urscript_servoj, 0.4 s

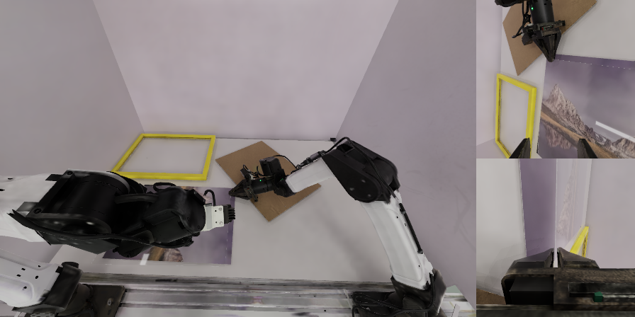R joints 38 135 75 26 -49 63, 345 28 33, -3 93 -37, -1 37 93, 3. L joints -82 79 67 -52 -39 17, 147 104 218, 67 -26 -70, -74 -9 -67, 39. Camera -89 6 590, 76 0 -66, 2 -100 1
servoj([0.6582, 2.3638, 1.3154, 0.4602, -0.8550, 1.0974]) # right
rq_move(246) # right
servoj([-1.4396, 1.3771, 1.1674, -0.9012, -0.6810, 0.3020]) # left
rq_move(146) # left

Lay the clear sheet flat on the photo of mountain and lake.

servoj([0.6792, 2.3469, 1.3761, 0.2816, -0.7978, 1.0560]) # right
rq_move(166) # right
servoj([-1.4396, 1.3771, 1.1669, -0.9012, -0.6810, 0.2988]) # left
rq_move(142) # left
